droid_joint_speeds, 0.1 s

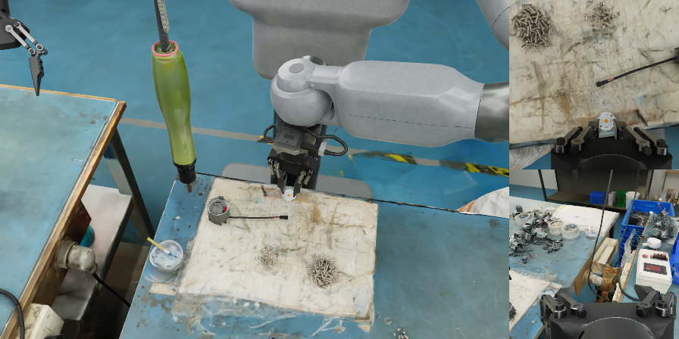R joints 42 -54 -65 124 56 -32 -51, 301 -444 291, 76 33 -57, 40 -92 1, 89. L joints -16 -69 84 -120 -156 -5 -74, 213 3 18, 0 0 -100, -16 -99 0, 22. Camera 735 26 782, -59 -11 -80, -18 98 0

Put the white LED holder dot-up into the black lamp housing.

[0.00, 0.00, 0.00, 0.00, 0.00, 0.00, 0.00, 0.00, -0.01, 0.02, -0.02, -0.03, 0.00, -0.02, -0.01, 0.82]
